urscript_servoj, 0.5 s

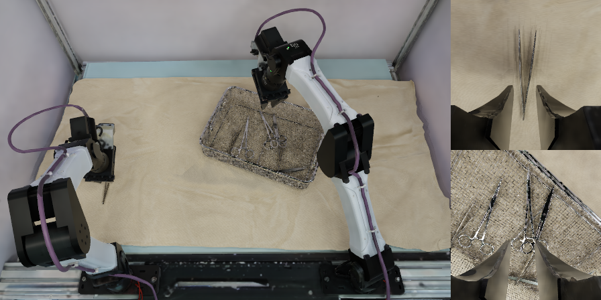R joints 25 138 141 -71 2 7, 472 -86 126, 36 13 -92, 30 -95 -2, 26. L joints 14 84 46 -29 -1 14, 274 382 35, 37 10 -92, 2 -99 -10, 23. Camera -174 27 934, 52 1 -86, 0 -100 -1
servoj([0.4403, 2.4101, 2.4553, -1.2316, 0.0298, 0.1296]) # right
rq_move(175) # right
servoj([0.2383, 1.4708, 0.7967, -0.5144, -0.0255, 0.2472]) # left
rq_move(184) # left

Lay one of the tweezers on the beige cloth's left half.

servoj([0.4429, 2.4707, 2.4823, -1.2355, 0.0472, 0.1336]) # right
rq_move(174) # right
servoj([0.2414, 1.5182, 0.7831, -0.5035, -0.0147, 0.2510]) # left
rq_move(175) # left
